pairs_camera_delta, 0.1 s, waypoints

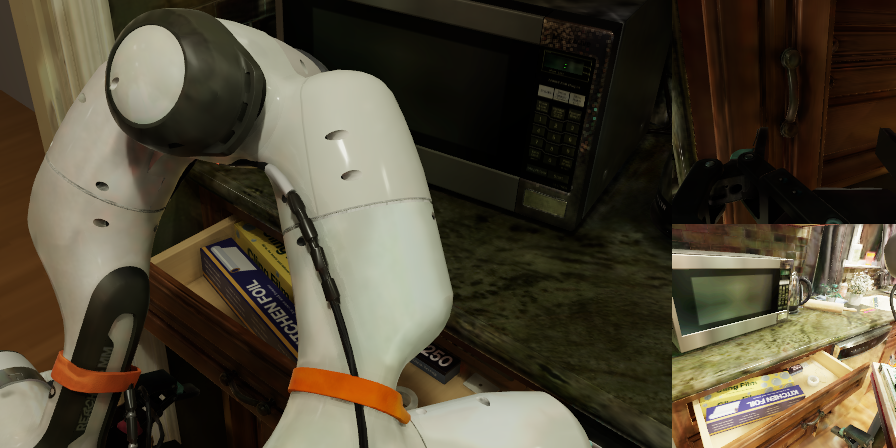R -189 244 1016, 63 -3 77, -28 92 26, 80. Camera 671, 0 -82 -57

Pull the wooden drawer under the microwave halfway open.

position x=-2 y=+6 z=-8 rotation rx=+0.2 ry=+0.0 rz=+0.6 grip=+1
